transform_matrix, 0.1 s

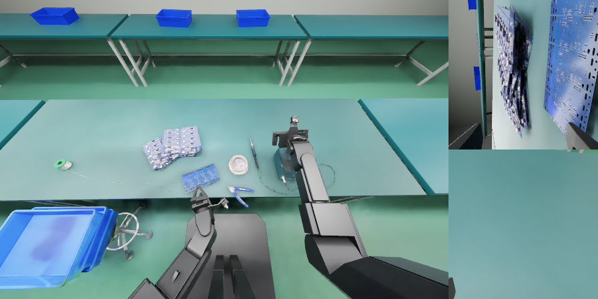R 608 -276 189, 84 -10 -53, -2 -99 16, 99. L 353 129 95, 91 28 -30, -27 -15 -95, 57. Base. Camera 220 26 702, 50 -1 -87, 0 -100 1
right matrix: 0.542 -0.021 0.840 0.608 0.119 -0.988 -0.102 -0.276 0.832 0.155 -0.533 0.189; gripper: 0.099
left matrix: 0.315 -0.272 0.909 0.353 -0.947 -0.151 0.283 0.129 0.060 -0.951 -0.305 0.095; gripper: 0.057
base: 0.000 0.000 0.000

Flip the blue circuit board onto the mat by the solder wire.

left matrix: 0.305 -0.281 0.910 0.345 -0.952 -0.123 0.281 0.126 0.033 -0.952 -0.305 0.089
